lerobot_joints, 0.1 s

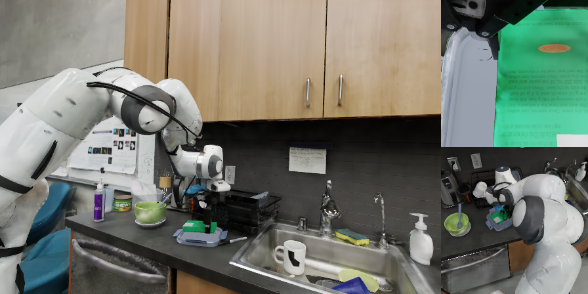R joints 122 -37 -130 -105 -35 125 81, 615 -155 168, -2 0 -100, -96 -28 2, 82. Camera -177 -547 504, 91 41 0, 41 -91 4
{"j1.pos": 121.8, "j2.pos": -37.2, "j3.pos": -129.8, "j4.pos": -105.0, "j5.pos": -34.6, "j6.pos": 124.8, "j7.pos": 80.8, "grip.pos": 92}

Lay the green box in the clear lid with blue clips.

{"j1.pos": 123.7, "j2.pos": -40.0, "j3.pos": -131.4, "j4.pos": -103.0, "j5.pos": -36.6, "j6.pos": 126.0, "j7.pos": 81.8, "grip.pos": 48}
